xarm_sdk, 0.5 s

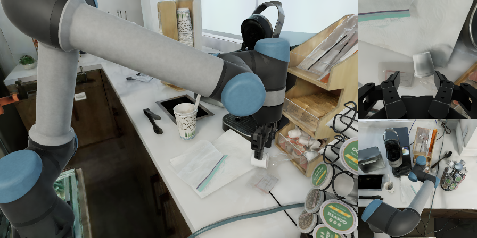R 623 -163 78, 2 -1 -100, 90 43 1, 58. Camera 208 -551 488, 34 81 -48, 90 -42 -8
arm.set_servo_cartesian([623.4, -163.0, 77.8, 179.4, 1.1, 115.6])
arm.set_gripper_position(577)

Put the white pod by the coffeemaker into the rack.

arm.set_servo_cartesian([630.5, -148.4, 65.5, 180.1, -0.2, 127.7])
arm.set_gripper_position(578)
